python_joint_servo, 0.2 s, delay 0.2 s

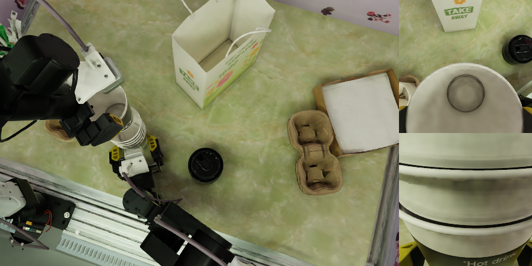R joints 74 126 41 76 39 4, 231 106 56, 82 56 -12, 56 -83 1, 72. L joints -39 84 108 -85 0 0, 245 115 320, 39 -29 -87, -61 -80 0, 88. Camera 116 -116 888, 22 8 -97, 31 -95 -1
right.servo_j([1.295, 2.199, 0.716, 1.332, 0.685, 0.067])
right.gripper.move(0.072)
left.servo_j([-0.673, 1.465, 1.893, -1.480, -0.008, -0.008])
left.gripper.move(0.088)

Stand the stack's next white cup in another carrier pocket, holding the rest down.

right.gripper.move(0.071)
left.servo_j([-0.486, 1.347, 1.801, -1.538, -0.018, -0.027])
left.gripper.move(0.086)
